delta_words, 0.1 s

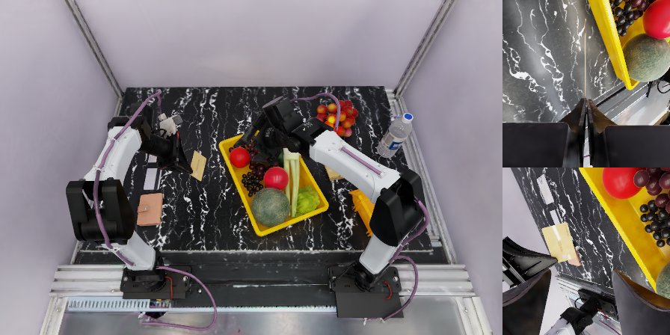R -18 749 497, -52 73 45, 68 67 -30, 65. L -200 805 467, 60 78 17, 80 -59 -9, 0. Camera 963, -1 86 50, 100 1 0

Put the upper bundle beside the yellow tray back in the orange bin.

R right 69 down 8 away 6 tipnear 6 cw 11 tipright 10 open 1 L left 24 down 31 away 21 tipaway 1 ccw 6 tipright 5 close 1
